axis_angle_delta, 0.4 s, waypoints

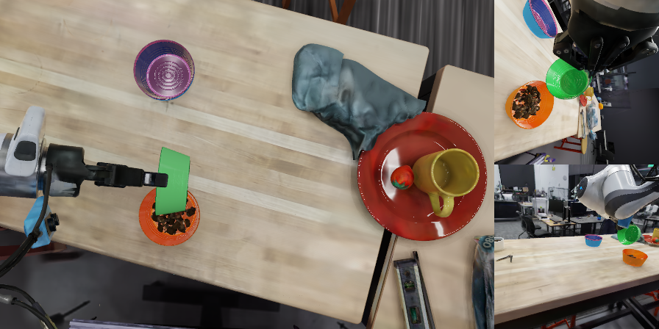R 456 5 193, -5 -92 -38, -1 -38 92, 2. Camera 455 -133 823, 5 0 -100, 5 -100 0

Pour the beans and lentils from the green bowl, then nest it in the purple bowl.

position: 8.0 -2.5 -0.4; rotation: 1.00 -0.06 0.04 35.6; gripper: 0.0
